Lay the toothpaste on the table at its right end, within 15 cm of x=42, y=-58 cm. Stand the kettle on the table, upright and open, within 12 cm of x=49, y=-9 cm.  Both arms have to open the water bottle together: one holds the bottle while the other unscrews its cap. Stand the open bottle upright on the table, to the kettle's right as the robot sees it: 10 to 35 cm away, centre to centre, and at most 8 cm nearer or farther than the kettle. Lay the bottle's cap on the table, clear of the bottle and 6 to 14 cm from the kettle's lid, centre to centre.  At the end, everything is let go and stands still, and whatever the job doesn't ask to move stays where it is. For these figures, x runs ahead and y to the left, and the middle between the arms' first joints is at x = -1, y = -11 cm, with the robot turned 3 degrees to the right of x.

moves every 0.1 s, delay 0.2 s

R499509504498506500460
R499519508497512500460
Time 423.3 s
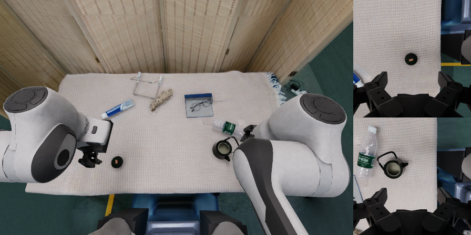C566 R561644279498600497492497400085e554557163 L433645285499600496493496400085e428557170

R498531513495519501460
R497543518493523501473
R496550520491525502489
R497553521491526503500
R497553522491527504500
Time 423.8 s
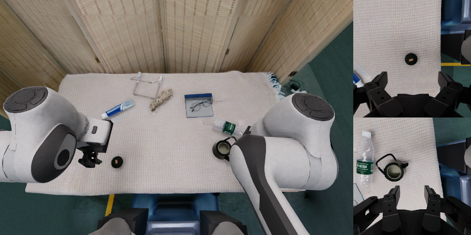C566 R560649281497600495475495403041e553555169 L433645285499600496493496400085e428557170

R497550523491527504500
R497548523491527504500
R496545523492526505500
R497534519494520504500
R497530518495518503500
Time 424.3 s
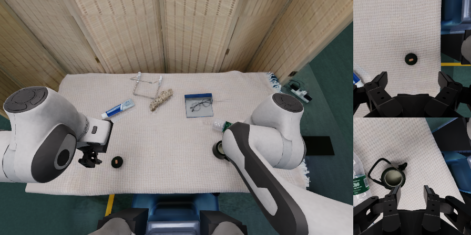C566 R559666287491599488446484417040e553550188 L433645285499600496493496400085e428557170

R497526516496516503500
R497524515497515503500
R497522513497513503500
R498518510497510502500
R498516509498508502500
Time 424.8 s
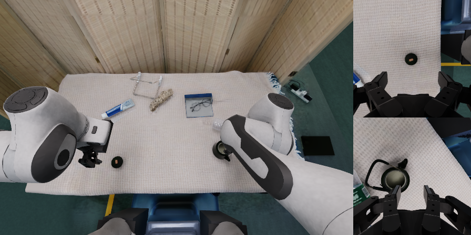C566 R558676291484598485431478431040e555549201 L433645285499600496493496400085e428557170

R498514509498508502500
R498514509498508502500
R498514509498508502500
R499515509498508502500
R499515509499507502500
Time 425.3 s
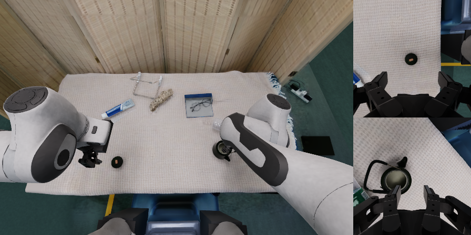C566 R558680293482597484426476438040e556550206 L433645285499600496493496400085e428557170

R499512508499506502500
R499510506499504501500
R499507505499503501500
R499506505
R499505505
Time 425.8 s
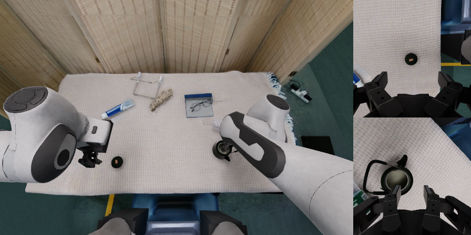C566 R557682294480597485423475442040e556550210 L433645285499600496493496400085e428557170

R499506504
R499506504
R500505503
R500503502
hold
hold
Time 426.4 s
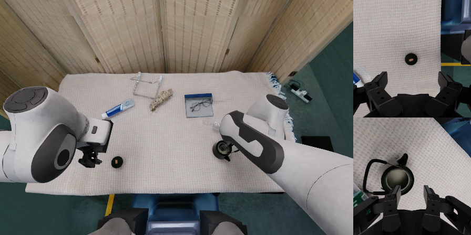C566 R557684295479596484422474443040e556550212 L433645285499600496493496400085e428557170

R499498500
R499498499
R500498499
R500498498
R500498498
R500498498
R500498498
R500498498
R498509497500499500500
R496520495500498500500
R493532493500497500500
R491543491500496500500
R490550491500496501500
